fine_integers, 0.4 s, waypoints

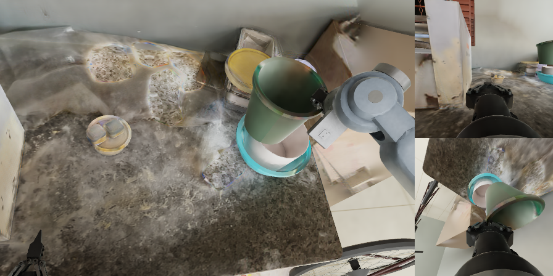R 526 -488 334, 52 -40 -76, 70 70 11, 6. L 317 165 119, 99 -10 -10, -10 -100 0, 0. Camera 144 0 857, 47 -29 -84, -14 -96 25
52579,-48757,33432,9847,22364,-2139,627,31733,16454,11921,22785,-1084,20594,0

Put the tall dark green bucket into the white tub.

50448,-55658,32896,10869,21921,-2242,0,31733,16455,11921,22788,-1090,20585,25
